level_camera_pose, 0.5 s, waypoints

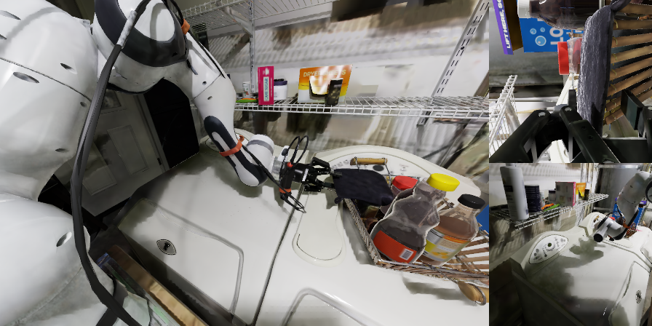R 294 343 429, 94 9 -34, -8 100 3, 49. Camera 441, -3 51 86, 100 6 0
R574586357594509466492600503049

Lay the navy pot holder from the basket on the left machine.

R574586357594509466492600503000
